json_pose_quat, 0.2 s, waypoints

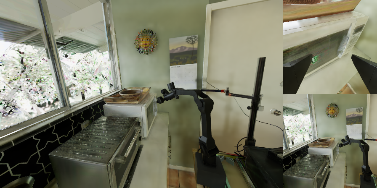R 368 -349 281, 77 -42 -48, -47 -88 1, 86. Camera 150 659 597, 37 -90 -22, -93 -36 -7
{"arm": {"position": [0.368, -0.349, 0.281], "rotation": [0.127, 0.834, -0.209, 0.495], "gripper": 0.086}}

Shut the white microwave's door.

{"done": true}
